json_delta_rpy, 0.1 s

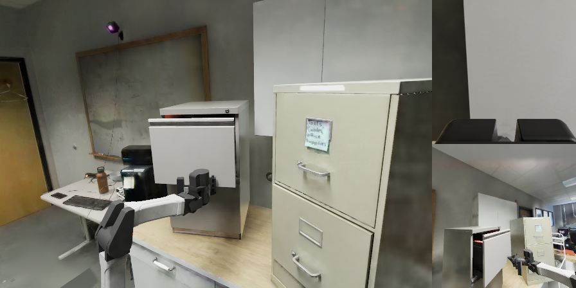R 543 -22 391, 84 54 -2, 3 -2 100, 0. Camera -272 -566 779, 82 53 -23, 53 -84 -5

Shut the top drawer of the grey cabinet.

{"arm": {"position": {"x": 18.2, "y": 5.7, "z": -0.6}, "rotation": {"roll": 0.1, "pitch": 0.1, "yaw": 0.2}}}
